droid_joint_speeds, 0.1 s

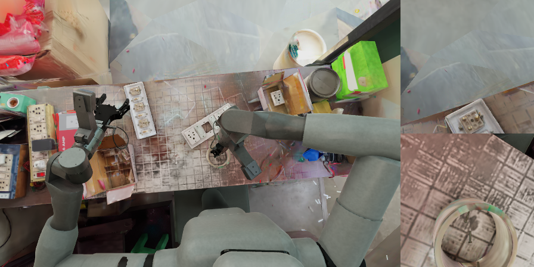R joints 111 17 -120 -100 6 -49 54, 274 -11 91, -25 8 -96, -47 86 19, 4. L joints 13 65 -21 -125 -80 55 12, 467 330 195, 78 -23 -58, -28 -96 0, 70. Camera 266 72 927, 10 -2 -100, -7 -100 1

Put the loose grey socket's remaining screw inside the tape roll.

[-0.21, -0.08, -0.02, 0.06, -0.10, 0.05, -0.01, 0.99, 0.00, 0.00, 0.00, 0.00, 0.00, 0.00, 0.00, 0.00]
